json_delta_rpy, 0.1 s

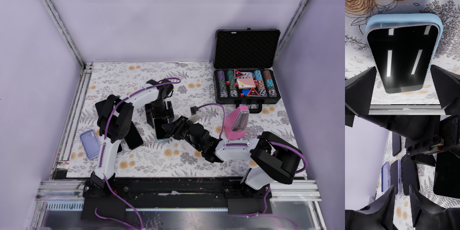R 244 45 146, 72 66 -21, 23 -52 -82, 22. L 317 78 26, -2 -1 -100, 18 -98 1, 82. Camera -171 6 965, 50 1 -87, 1 -100 -1

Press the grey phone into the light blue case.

{"left": {"position": {"x": 0.1, "y": 0.0, "z": 5.2}, "grip": 0.93}}
